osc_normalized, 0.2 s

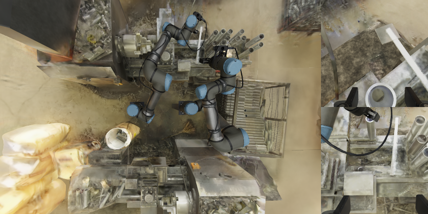R 380 -335 1344, 49 1 -87, 0 -100 -1, 87. L 757 -301 1096, 40 -30 -87, -60 -80 0, 66. Camera 64 28 2137, -4 -1 -100, -2 -100 1

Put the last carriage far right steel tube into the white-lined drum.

[0.000, 0.000, 0.000, 0.000, 0.000, 0.000, -1.00, 0.002, 0.002, -0.075, 0.000, 0.000, 0.000, -0.51]
